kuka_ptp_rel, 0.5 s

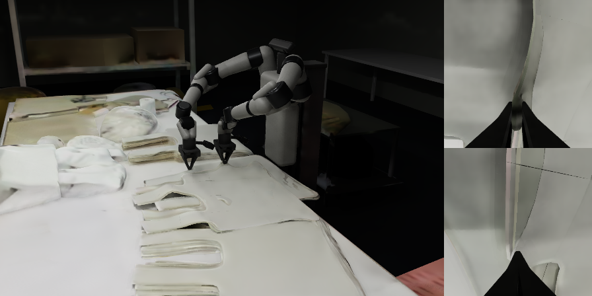R joints -71 12 -79 -71 -31 -39 -64, 436 36 81, 1 0 -100, -5 100 0, 0. L joints -70 46 -91 -123 -34 -9 -66, 271 24 81, -1 -1 -100, -7 100 -1, 8. Camera 937 1751 820, -33 -88 -34, -94 35 0

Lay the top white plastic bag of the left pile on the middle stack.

R: PTP_REL {A1 -2.15, A2 3.30, A3 1.53, A4 -4.25, A5 3.07, A6 -0.33, A7 -2.86}
L: PTP_REL {A1 -2.73, A2 1.22, A3 1.72, A4 -2.96, A5 3.65, A6 0.05, A7 -2.19}
L: GRIP(0.0)
